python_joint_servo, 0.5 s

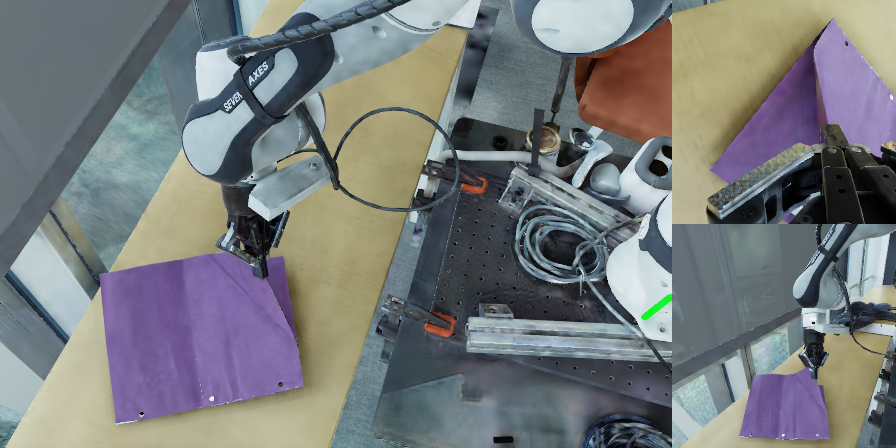R joints 14 40 -6 -109 39 132 -5, 551 158 140, -21 40 -89, 33 89 32, 2. Camera 285 567 1013, 18 -51 -84, -94 -33 0
arm.servo_j([0.237, 0.691, -0.100, -1.905, 0.685, 2.310, -0.085])
arm.gripper.move(0.002)

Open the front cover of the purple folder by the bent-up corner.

arm.servo_j([0.246, 0.655, -0.106, -1.960, 0.690, 2.348, -0.112])
arm.gripper.move(0.000)
